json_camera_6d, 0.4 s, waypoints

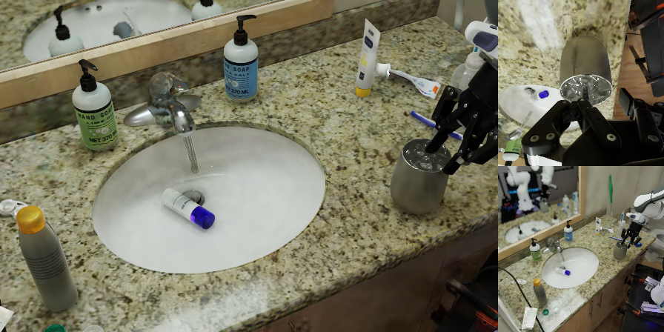R 301 -13 930, -45 74 50, 31 65 -69, 48. Camera 771, 0 -71 -71
{"arm": {"position": [0.301, -0.013, 0.930], "rotation": [0.839, 0.151, 0.522, 0.312, 0.652, -0.691], "gripper": 0.048}}

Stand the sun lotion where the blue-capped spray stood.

{"arm": {"position": [0.292, -0.134, 0.961], "rotation": [0.941, 0.304, 0.149, -0.104, 0.679, -0.727], "gripper": 0.048}}
